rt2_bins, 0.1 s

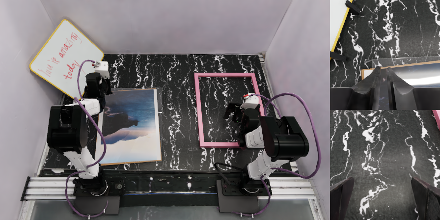R 359 -319 55, 95 -8 -30, -9 -100 -3, 87. L 471 319 104, 91 1 -40, -2 -100 -6, 10. Camera -189 33 957, 51 0 -86, 0 -100 0

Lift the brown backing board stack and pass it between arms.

0 128 128 128 128 128 128 0 138 134 127 129 143 126 255
